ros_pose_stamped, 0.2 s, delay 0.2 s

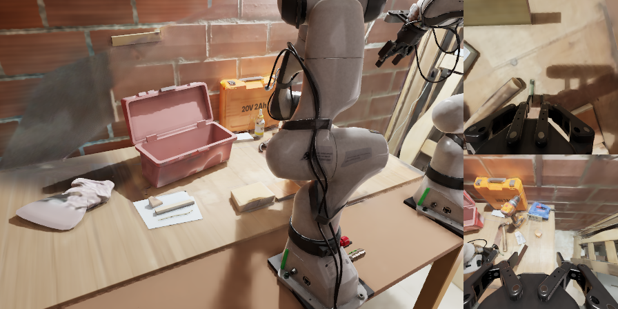R 353 -337 384, 48 1 -87, -1 -100 -1, 90. L 363 4 20, 0 1 -100, -89 45 0, 25. Camera -408 725 633, 78 -41 -48, -47 -88 0
right_pose: {position: {x: 0.3532, y: -0.3369, z: 0.3841}, orientation: {x: -0.968, y: 0.005, z: -0.250, w: 0.005}}
right_gripper: {position: 0.0896}
left_pose: {position: {x: 0.3634, y: 0.0043, z: 0.0204}, orientation: {x: -0.523, y: 0.852, z: 0.004, w: 0.004}}
left_gripper: {position: 0.0246}

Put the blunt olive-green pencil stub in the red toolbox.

left_pose: {position: {x: 0.3696, y: -0.0068, z: 0.0088}, orientation: {x: -0.522, y: 0.853, z: 0.000, w: 0.002}}
left_gripper: {position: 0.0244}
